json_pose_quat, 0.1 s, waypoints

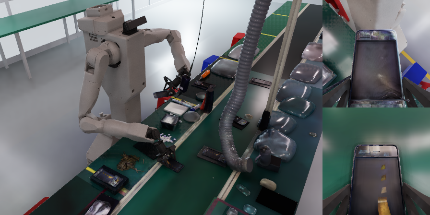R 561 -244 14, 67 -5 -74, -8 -100 0, 76. L 220 229 178, -51 -45 -73, -72 69 7, 75. Camera 1213 -1355 1318, -45 69 -56, 84 55 0
{"right": {"position": [0.561, -0.244, 0.014], "rotation": [0.012, 0.932, -0.036, 0.362], "gripper": 0.076}, "left": {"position": [0.220, 0.229, 0.178], "rotation": [0.350, 0.375, -0.851, 0.110], "gripper": 0.075}}

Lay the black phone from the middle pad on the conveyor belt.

{"right": {"position": [0.563, -0.248, 0.029], "rotation": [0.017, 0.930, -0.036, 0.365], "gripper": 0.054}, "left": {"rotation": [0.349, 0.373, -0.853, 0.108], "gripper": 0.054}}
